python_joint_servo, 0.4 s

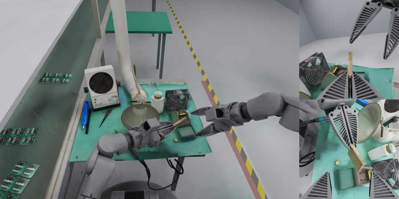R joints 50 -86 -150 -108 21 3 40, 558 -261 160, 43 47 -78, 86 5 51, 87. L joints 81 -6 19 -105 29 22 -50, 574 -171 130, 53 -79 -31, -84 -48 -25, 4. Camera 14 -24 816, 73 -5 -68, -4 -100 3
right.servo_j([0.868, -1.492, -2.623, -1.883, 0.358, 0.046, 0.701])
right.gripper.move(0.087)
left.servo_j([1.416, -0.102, 0.324, -1.837, 0.513, 0.385, -0.880])
left.gripper.move(0.004)

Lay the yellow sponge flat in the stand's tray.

right.servo_j([0.851, -1.519, -2.627, -1.845, 0.416, 0.171, 0.664])
right.gripper.move(0.093)
left.servo_j([1.446, -0.111, 0.223, -1.828, 0.303, 0.412, -0.898])
